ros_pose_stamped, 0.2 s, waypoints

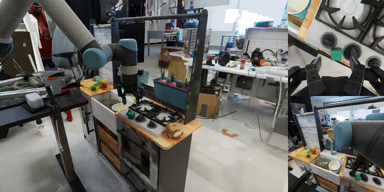R 569 -344 100, 1 0 -100, 55 -84 0, 58. Camera 154 -957 451, 58 71 -39, 77 -63 0
pose: {position: {x: 0.5691, y: -0.3439, z: 0.1002}, orientation: {x: 0.958, y: 0.287, z: 0.003, w: 0.001}}
gripper: {position: 0.0579}

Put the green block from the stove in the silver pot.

pose: {position: {x: 0.5670, y: -0.3459, z: 0.0960}, orientation: {x: 0.959, y: 0.284, z: 0.000, w: 0.000}}
gripper: {position: 0.0584}
